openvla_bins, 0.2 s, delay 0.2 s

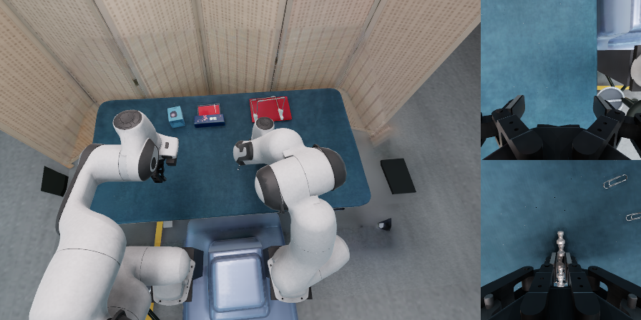R 88 -17 1233, -2 39 92, -19 90 -39, 10. L -281 29 893, -1 40 92, -1 92 -40, 85. Camera 1149, 2 -39 -92

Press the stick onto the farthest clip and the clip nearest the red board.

102 139 122 128 128 128 0 128 128 128 128 128 128 255
